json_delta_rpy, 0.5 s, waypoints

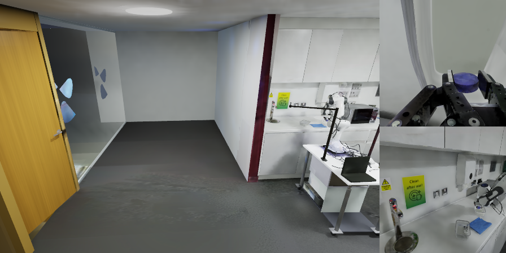R 631 -296 37, 25 -34 -91, 81 59 -1, 39. Camera -2469 1889 1141, 93 0 -36, 0 -100 0

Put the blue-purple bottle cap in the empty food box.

{"arm": {"position": {"x": -2.5, "y": -0.6, "z": -3.9}, "rotation": {"roll": 0.4, "pitch": -0.3, "yaw": 0.1}, "grip": 0.60}}
